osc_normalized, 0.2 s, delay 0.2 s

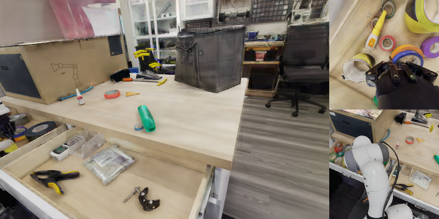R 436 446 -131, 1 1 -100, 73 69 1, 16. Camera 176 -650 333, 79 42 -45, 43 -90 -9

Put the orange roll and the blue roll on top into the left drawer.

[0.000, 0.000, 0.000, -0.006, 0.009, 0.000, 0.23]
